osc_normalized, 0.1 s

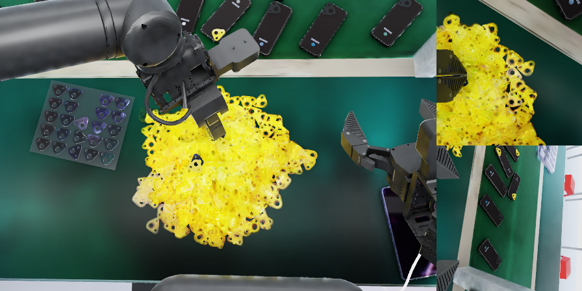R 372 -225 139, 80 14 -58, 18 -98 0, 108. L 359 49 33, -12 -11 -99, -84 -52 16, 1. Camera 153 3 870, 20 5 -98, 1 -100 -4

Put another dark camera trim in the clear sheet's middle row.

[0.000, 0.000, 0.000, 0.000, 0.000, 0.000, -1.00, -0.002, 0.002, -0.005, -0.003, 0.002, 0.001, 0.98]
